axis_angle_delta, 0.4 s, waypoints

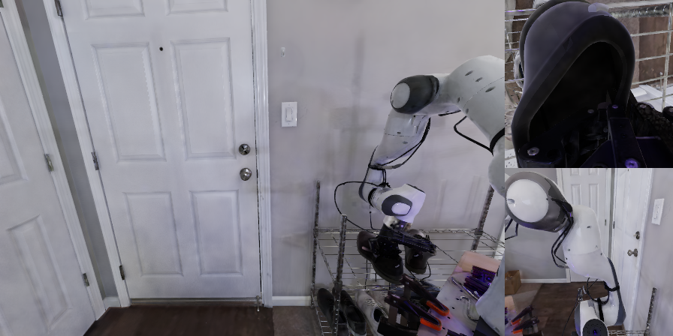R 359 -225 -127, 20 21 -96, 67 68 29, 8. Camera 55 616 499, 79 -55 -26, -58 -81 -4

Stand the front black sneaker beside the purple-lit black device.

position: -0.1 -0.3 2.7; rotation: -0.72 0.69 -0.07 0.5; gripper: 0.0
